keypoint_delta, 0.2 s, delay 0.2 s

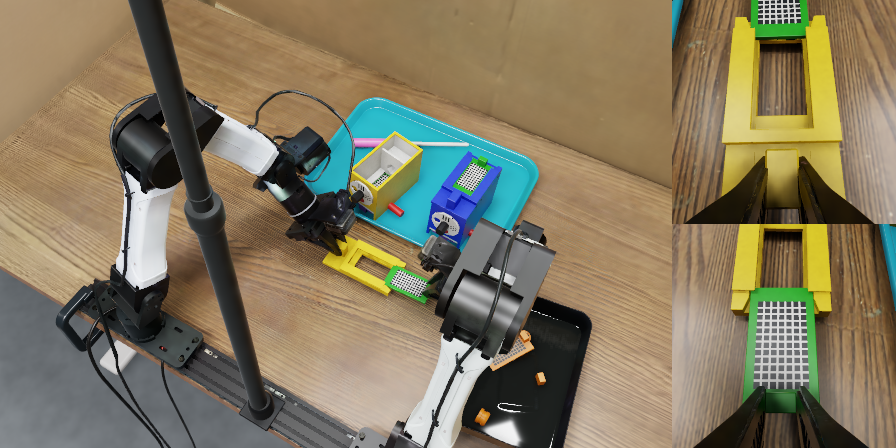R 159 1033 564, -58 75 33, 49 0 87, 16. L -3 1038 657, 60 71 -37, -51 -1 -86, 16. Camera 1067, -1 83 56, 100 1 0

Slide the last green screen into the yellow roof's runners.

R492502505496496504491496496 L500500500508500514492499486
